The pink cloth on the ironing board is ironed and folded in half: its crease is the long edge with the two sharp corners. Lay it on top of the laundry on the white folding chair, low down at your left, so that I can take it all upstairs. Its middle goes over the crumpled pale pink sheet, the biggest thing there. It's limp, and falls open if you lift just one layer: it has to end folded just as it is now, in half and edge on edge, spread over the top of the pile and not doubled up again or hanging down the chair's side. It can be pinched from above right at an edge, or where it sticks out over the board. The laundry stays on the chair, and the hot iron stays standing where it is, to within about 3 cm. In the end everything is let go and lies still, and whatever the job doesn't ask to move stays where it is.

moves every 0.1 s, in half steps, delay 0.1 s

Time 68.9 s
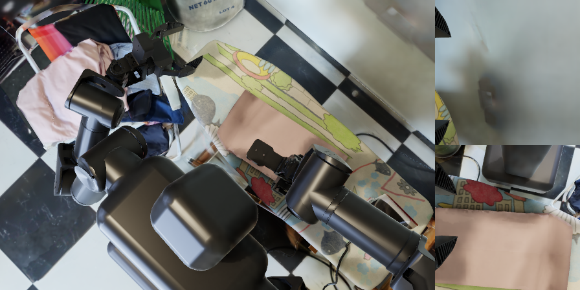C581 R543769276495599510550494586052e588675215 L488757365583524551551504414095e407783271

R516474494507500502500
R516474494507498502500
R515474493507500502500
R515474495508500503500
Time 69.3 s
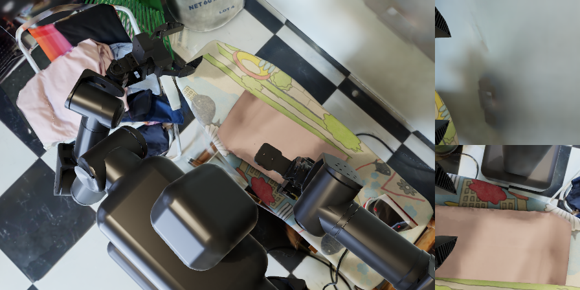C581 R545765275493599512550493586052e590675209 L488757365583524551551504414095e407783271

R513478497507498502500
R510480494505498503500e500498457
R512476492507500502500e499500453
R519476491507500502500
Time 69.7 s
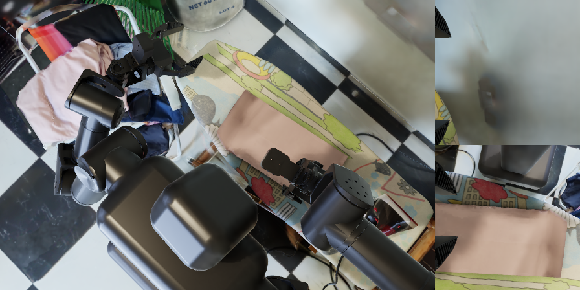C581 R548760274491598517550490586052e591676199 L488757365583524551551504414095e407783271

R518476490507500502500
R515476490507500502500
R515476490507498502500
R515476493507498502500
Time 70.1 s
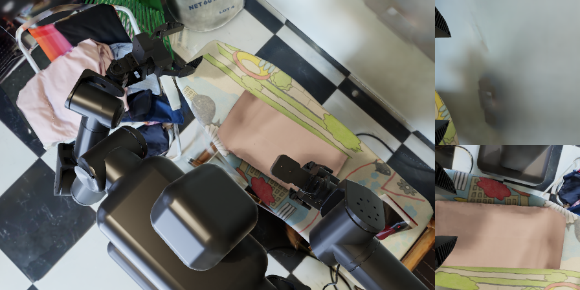C581 R551755271490597521550486586052e591679190 L488757365583524551551504414095e407783271

R513478491505500503500
R514478488505500503500
R515478487508500503500
R515478487508500503500
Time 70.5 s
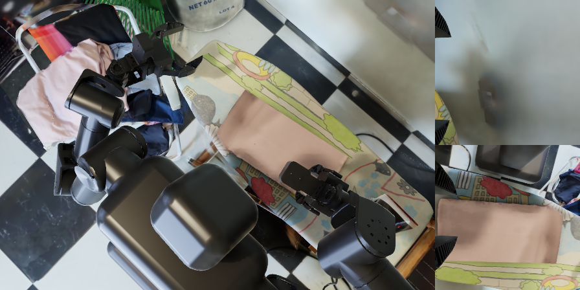C581 R554751270488596525550485585052e592682182 L488757365583524551551504414095e407783271

R515478487507500502500
R515476490507498502500
R515476490507498502500
R511484491
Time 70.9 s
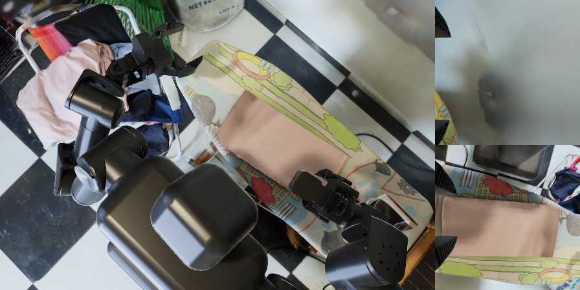C581 R558746267485594530549481585052e591688173 L488757365583524551551504414095e407783271

R509486489505500503500
R512484487505500503500
R517482486507500502500
R517480486507498502500
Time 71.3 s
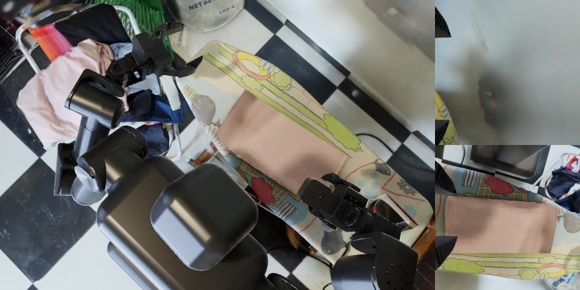C581 R560742265484593533550479584052e590694167 L488757365583524551551504414095e407783271

R515480484507500505500
R517480486507500505500
R518480487507500502500
R513484491
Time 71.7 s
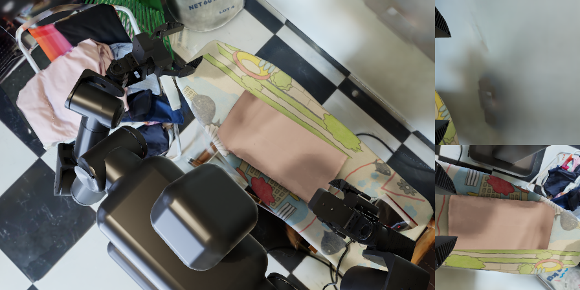C581 R563739261481591537549476584052e588701160 L488757365583524551551504414095e407783271

R512484490507500502500
R517482486507500502500
R518482484508500503500
R518482484508500503500
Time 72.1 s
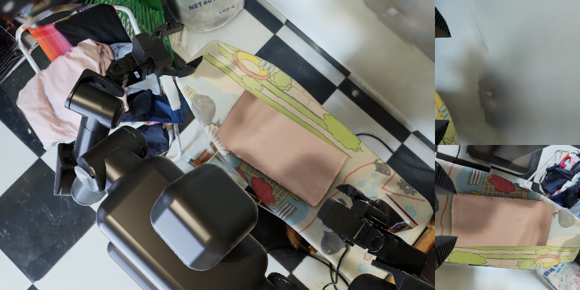C581 R566736259480589540549474583052e587707156 L488757365583524551551504414095e407783271

R518482484507500502500
R519480486507500502500
R519480486507500502500
R516484488505500503500
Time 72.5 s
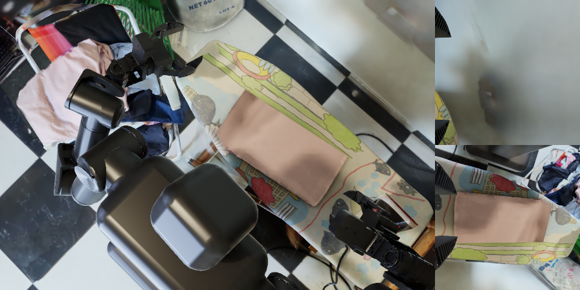C581 R570732255478587544549471582052e584713152 L488757365583524551551504414095e407783271

R515486487505500503500
R518486484507500502500
R520484483507500502500
R520482483507500502500
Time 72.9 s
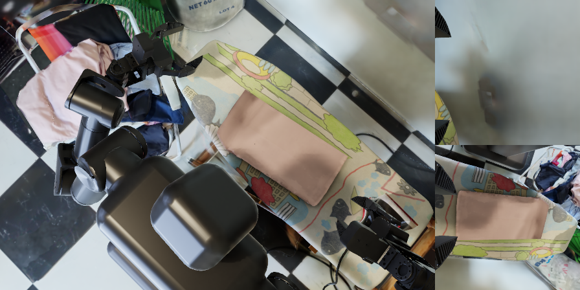C581 R573730253476585547549469581052e582718150 L488757365583524551551504414095e407783271

R521482482508500503500
R521484482508502503500
R520484483507502502500
R515486487
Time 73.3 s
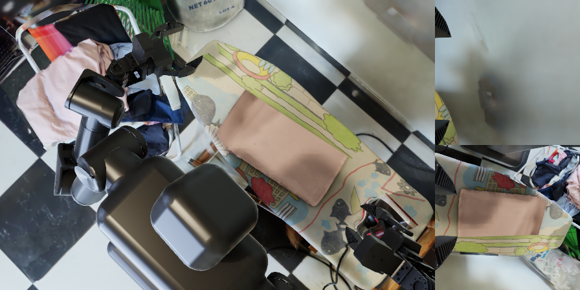C581 R576727249474582551550467580052e579722147 L488757365583524551551504414095e407783271

R514488488504500502500
R514490488505500503500
R515490487505500503500
R512490487
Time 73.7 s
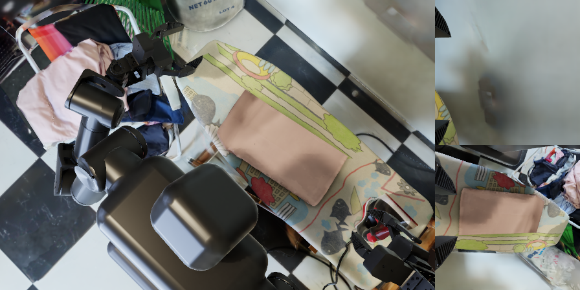C581 R579725247473581553550465579052e578725146 L488757365583524551551504414095e407783271

R512490490506500500500
R511492491
R511494491e488498489
R509492492503500500500e490492488
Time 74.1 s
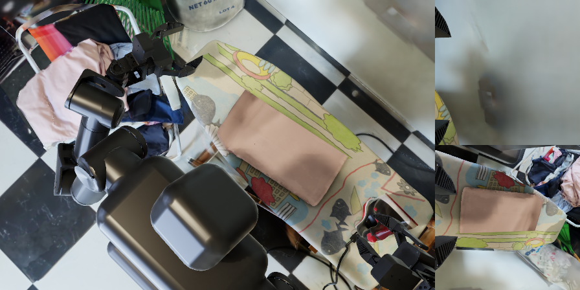C581 R581723244472579555550463578052e577727146 L488757365583524551551504414095e407783271

R509494492
R508496493
R505498493501502502500
R506498495
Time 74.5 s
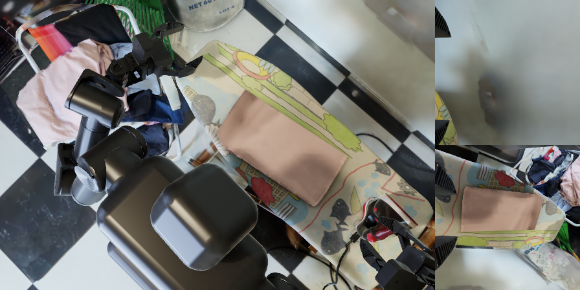C581 R582722243472578556550463578052e576726144 L488757365583524551551504414095e407783271

R506496495503500500500
R506496495
R505498493501500502500e489494491
R505498493e488492489
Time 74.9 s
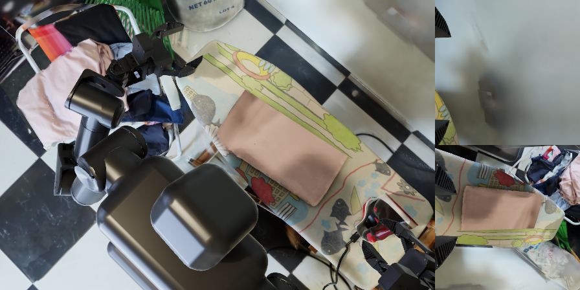C581 R583722242471577557550462578052e575726144 L488757365583524551551504414095e407783271

R508498493501502502500
R506496495
R506496495503500500500
R506496495
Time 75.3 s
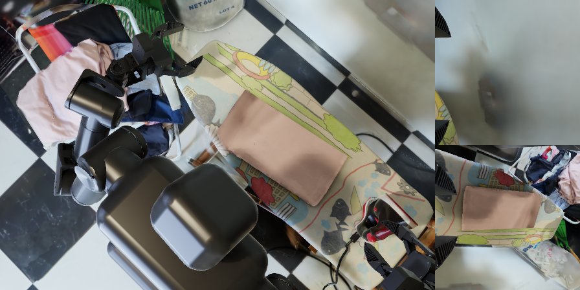C581 R584721241471577557551462577052e574725143 L488757365583524551551504414095e407783271

R506496495501500502500
R502498496
Re491492492
Re492492491
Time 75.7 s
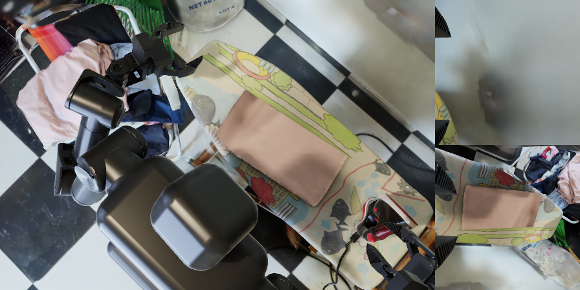C581 R584720241470576558550461577052e573726142 L488757365583524551551504414095e407783271

hold
hold
hold
hold
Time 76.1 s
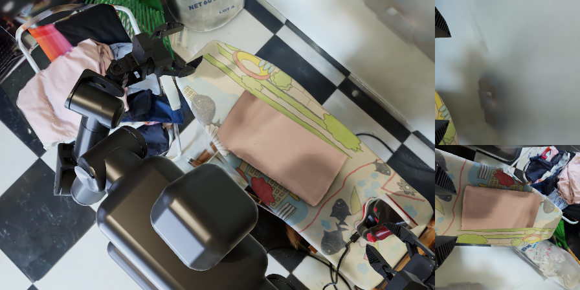C581 R584721241470576558550461577052e573725142 L488757365583524551551504414095e407783271

hold
hold
hold
L498502501e497498503
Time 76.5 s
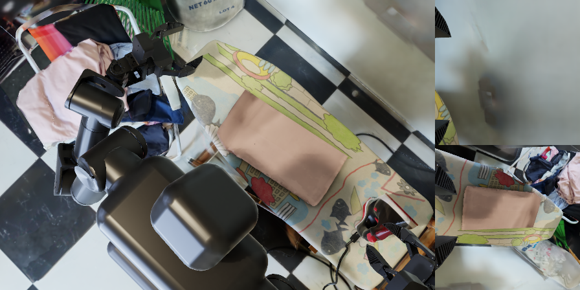C581 R585721240470576558551461577052e573725142 L488757365583524551551504414095e407783271

L497504503500500503500e488494505
L492510507499500508500e475488514
L488514510499500511500e463480521
L483518514499500514500e454472527
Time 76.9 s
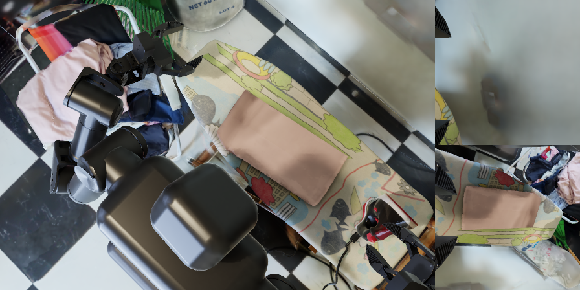C581 R584721240470576558551461577052e573725142 L488758365582527550551505414095e404781273

L480522517499500517500e445464532
L479524518499500520500e439454540
L477524520498500523500e436446548
L479522521500502527500e436436558
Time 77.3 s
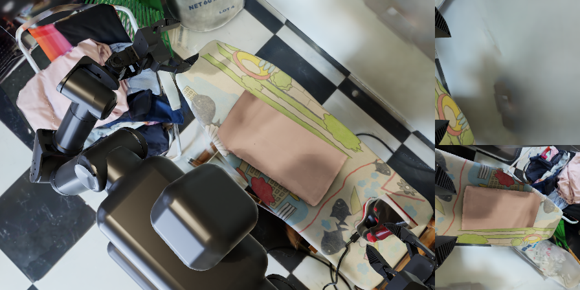C581 R584721240470576558551461577052e573725142 L485762369579537550550511414095e393773280

L481520521501502528500e440426565
L486516520501504528500e444416570
L490514519499504530500e453408577
L497512518501506531500e466402585
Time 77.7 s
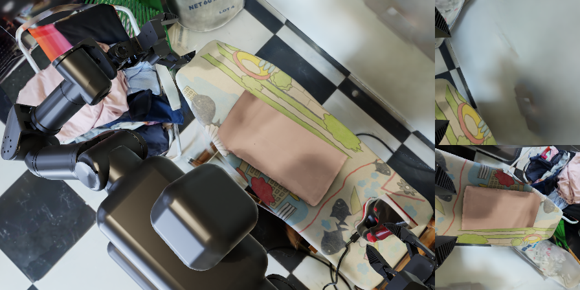C581 R584721240470576558551461577052e573725142 L482765372572549548545519413095e382760291

L509508513502508530500e479396589
L518508508502508530500e495394592
L528508499502512533500e513396597
L539508490502514530500e531398597
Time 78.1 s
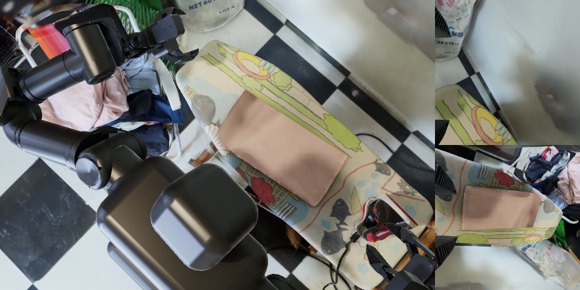C581 R584721240470576558551461577052e573725142 L485767374561565545534529411095e379737312

L551506482504516529500e548404596
L560512469501518528500e567412595
L568514457500520527500e584422591
L573518444500522524500e596434583
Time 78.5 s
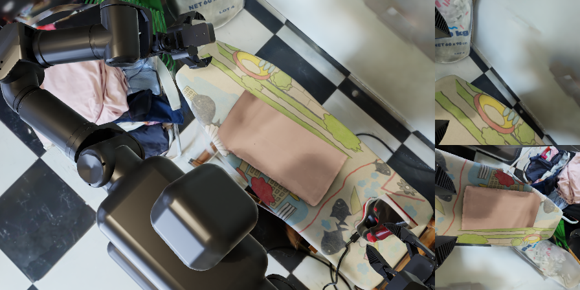C581 R584721240470576558551461577052e573725142 L496768369552576539517535408095e389718331

L577522430500524524500e607446574
L574524417497524524500e616456566
L573524407496526520500e621472554
L570524397494526518500e622484543
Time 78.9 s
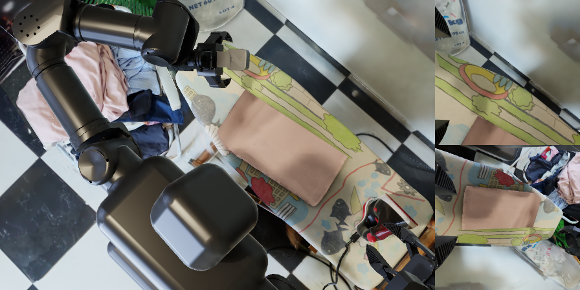C581 R584721240470576558551461577052e573725142 L512773353544585529495535407095e411708346

L563524390493526517500e624492533
L558522386495526515500e620502523
L548518384493526514500e615510514
L539516384491526514500e605514505
